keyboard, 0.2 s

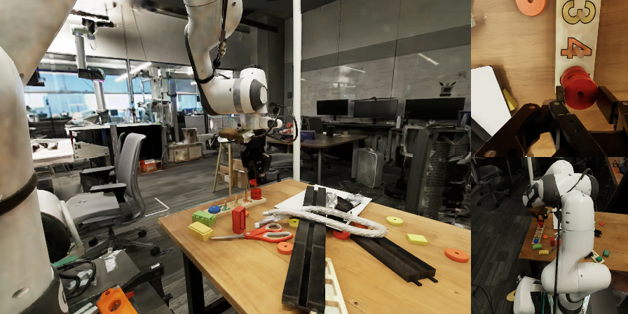R 60 236 750, 0 100 -1, -56 1 83, 36. Camera 319, -1 21 98, 100 3 0

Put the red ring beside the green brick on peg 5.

> x36
